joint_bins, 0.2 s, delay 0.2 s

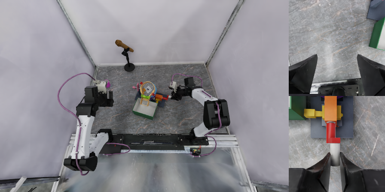R joints 6 90 52 -24 -44 -54, 319 -169 91, 25 73 -64, 95 -32 1, 18. L joints 0 46 59 -57 3 4, 216 293 238, 71 -7 -70, -10 -100 0, 77. Camera -173 0 971, 50 5 -87, 1 -100 -5

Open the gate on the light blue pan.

131 123 122 132 131 132 0 128 128 128 128 128 128 235
